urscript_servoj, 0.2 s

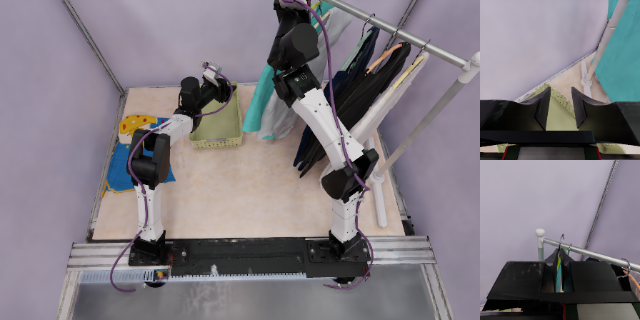R joints 33 114 131 19 48 -37, 501 -159 558, 86 -35 38, -42 -90 12, 6. L joints -16 126 91 35 26 0, 593 54 190, 74 -68 -1, -68 -74 0, 46. Camera -145 0 937, 47 2 -88, -2 -100 -3
servoj([0.5679, 1.9878, 2.2908, 0.3381, 0.8424, -0.6421]) # right
rq_move(239) # right
servoj([-0.2852, 2.2043, 1.5816, 0.6124, 0.4617, 0.0016]) # left
rq_move(127) # left

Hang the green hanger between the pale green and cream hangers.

rq_move(255) # right
servoj([-0.2860, 2.2139, 1.5841, 0.6069, 0.4608, -0.0010]) # left
